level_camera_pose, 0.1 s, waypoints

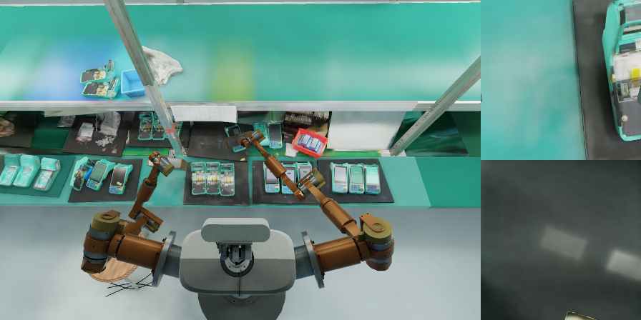R -45 1285 823, -21 76 62, 95 0 32, 74. L -344 1183 583, 3 95 30, 99 1 -10, 76. Camera 1327, -1 89 46, 100 1 0
R489821456479576562595500532074 L414796396503595530599501490076

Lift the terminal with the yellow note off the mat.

R489819455478575562595500533059 L414796396502595530600500490076
